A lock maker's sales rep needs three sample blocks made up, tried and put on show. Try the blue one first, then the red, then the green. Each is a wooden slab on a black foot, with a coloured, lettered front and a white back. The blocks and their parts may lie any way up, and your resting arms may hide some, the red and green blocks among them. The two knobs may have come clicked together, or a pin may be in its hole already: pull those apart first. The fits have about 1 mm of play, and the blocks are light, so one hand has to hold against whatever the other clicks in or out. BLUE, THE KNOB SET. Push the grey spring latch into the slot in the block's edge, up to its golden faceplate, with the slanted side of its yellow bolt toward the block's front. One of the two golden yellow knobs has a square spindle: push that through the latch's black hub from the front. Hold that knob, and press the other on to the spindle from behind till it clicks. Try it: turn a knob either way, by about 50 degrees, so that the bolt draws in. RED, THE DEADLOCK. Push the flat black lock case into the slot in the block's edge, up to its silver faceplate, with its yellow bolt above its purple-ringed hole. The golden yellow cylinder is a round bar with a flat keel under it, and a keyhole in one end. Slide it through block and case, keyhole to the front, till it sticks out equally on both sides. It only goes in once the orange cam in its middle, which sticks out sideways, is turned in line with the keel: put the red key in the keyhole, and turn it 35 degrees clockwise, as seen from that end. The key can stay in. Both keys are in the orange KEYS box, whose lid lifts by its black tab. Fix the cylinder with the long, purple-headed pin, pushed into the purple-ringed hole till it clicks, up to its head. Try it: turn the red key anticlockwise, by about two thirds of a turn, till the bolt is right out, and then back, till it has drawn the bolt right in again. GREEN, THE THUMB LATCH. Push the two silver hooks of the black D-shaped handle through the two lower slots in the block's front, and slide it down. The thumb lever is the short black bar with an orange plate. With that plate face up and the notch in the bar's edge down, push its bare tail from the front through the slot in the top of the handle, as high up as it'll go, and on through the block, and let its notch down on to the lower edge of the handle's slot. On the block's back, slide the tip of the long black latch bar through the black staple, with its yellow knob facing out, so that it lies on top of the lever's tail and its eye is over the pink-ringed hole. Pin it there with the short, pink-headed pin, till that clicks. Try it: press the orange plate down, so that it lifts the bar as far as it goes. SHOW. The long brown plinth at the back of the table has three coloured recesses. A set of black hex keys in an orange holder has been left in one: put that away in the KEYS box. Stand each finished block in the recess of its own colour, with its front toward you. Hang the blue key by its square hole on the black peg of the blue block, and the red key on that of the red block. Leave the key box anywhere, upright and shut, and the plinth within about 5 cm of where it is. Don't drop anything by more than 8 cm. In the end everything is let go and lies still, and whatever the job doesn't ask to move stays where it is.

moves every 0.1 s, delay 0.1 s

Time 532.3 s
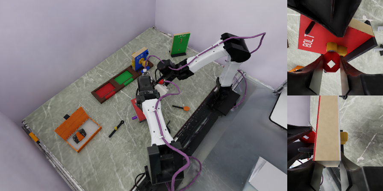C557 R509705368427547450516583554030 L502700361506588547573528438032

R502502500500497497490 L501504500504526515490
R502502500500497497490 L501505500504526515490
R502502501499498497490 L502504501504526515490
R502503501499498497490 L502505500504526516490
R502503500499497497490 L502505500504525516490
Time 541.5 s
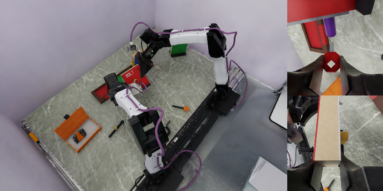C557 R495692406436547439477565573030 L466709383500582557548550428032

R512506523523497498490 L494484510506499501490
R514504522524497497490 L495486509505499501490
R505502519523495500490 L497490506503499500490
R495499516522493504490 L499495503
R480499512519491508490
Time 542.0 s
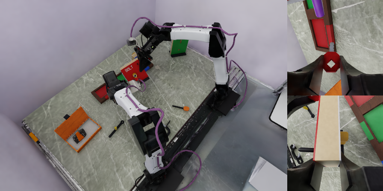C557 R493689415434558453472540587030 L464705386498579562548555432032

R468505510516490509490 L501502499
R469515505512491506490 L501503498
R465524502510490506490 L501503498
R463524501511489507490 L501502498
R465517501510490508490 L501502498
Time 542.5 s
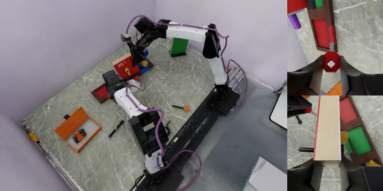C557 R482686419429556457461519590030 L464704386498578562549555432032

R460514499509489511490 L501502498
R459515496508489512490 L501502498
R460516494507489512490 L501502498
R459522489505487512490 L500502498
R461527483502485512490 L500502499
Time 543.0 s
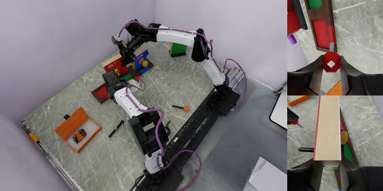C557 R467689421426551457451504587030 L464704386499579562549554432032

R461526481501483513490
R464527479501483513490
R470525479500484512490
R477522480500486511490
R482517481500487509490
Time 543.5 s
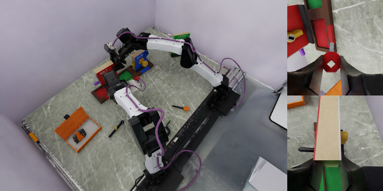C557 R454698417426542448440495580030 L464704386499579562549554432032

R487512484500489508490
R489510486501490507490
R495514487500492504490
R495515488500492504490
R497519488500493502490
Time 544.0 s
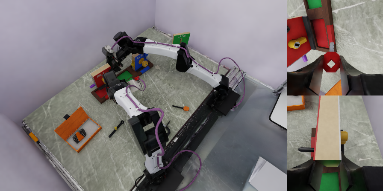C557 R449700415426536443436489576030 L464705386499579561549554432032

R496522488500493502490
R496522488500494501490
R497520489500494501490
R498516490500495502490
R499511491500495502490
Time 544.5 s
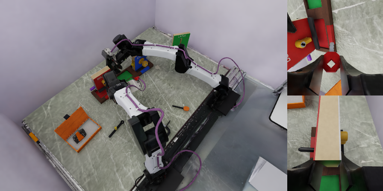C557 R448704414428536441434490575030 L464705386499579561549554432032

R499509491500495502490
R501506491500495501490
R501506491500495501490
R501506491500495501490
R501506491500495501490
R501507492500496501490
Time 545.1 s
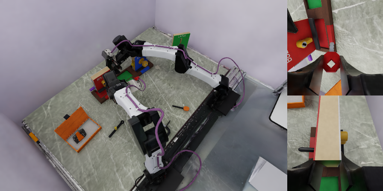C557 R447704414428535440433488574030 L464705386499579561549554432032

R501508494500497500490
R501508496
R501508499
R501509501
R501508502
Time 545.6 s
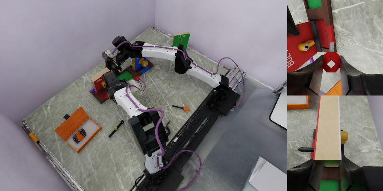C557 R447704411430534438431486571030 L464705386499579561549554432032

R501507502
R500503502
R500500502
R500499502
R500499502
R500499502
R500499502
R500499502
hold
R500500501
R500502500
R501504500499501500490
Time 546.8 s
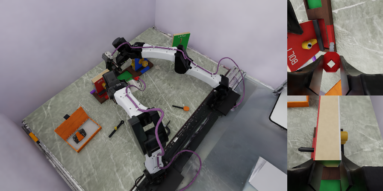C557 R448707411430535437431488571030 L464705386499579561549554432032

R502503500
R501498500
R502492501
R502493501
R502495502500503498490
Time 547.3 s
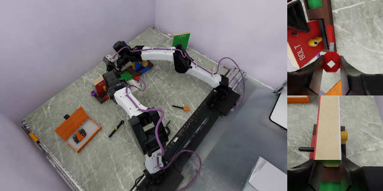C557 R448712411431533436430488570030 L464705386499579561549554432032

R502496502500503497490
R502498501500503497490
R502499501500503497490
R502500501500503497490
R502499501500504497490
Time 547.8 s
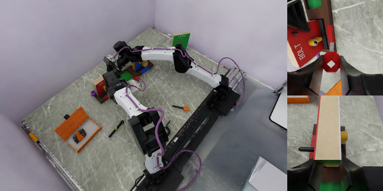C557 R448712411431532435429488570030 L464705386499579561549554432032

R502499501501504497490
R502499501501504496490
R501499501501504496490
R501499501501504496490
R502499501500504496490
R502499501501503496490
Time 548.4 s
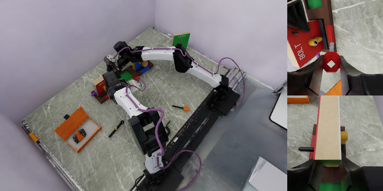C557 R448712411430531436430487570030 L464705386499579561549554432032

R502499501500503497490
R502500502500502497490
R502500503
R502501503
R502501503
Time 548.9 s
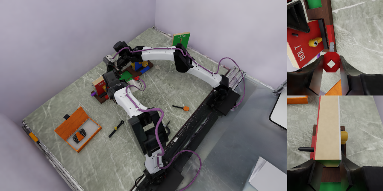C557 R448712411429533438431488571030 L464705386499579561549554432032

R502501501
hold
R501501499
R501501498
R502501495
R501501493
R501501492
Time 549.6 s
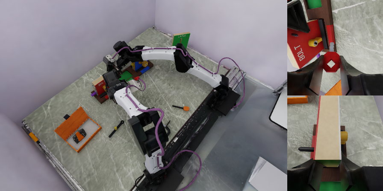C557 R448712411429534438431489572030 L464705386499579561549554432032

R501501493
R501501493
R501501493
R501502494
R501502495
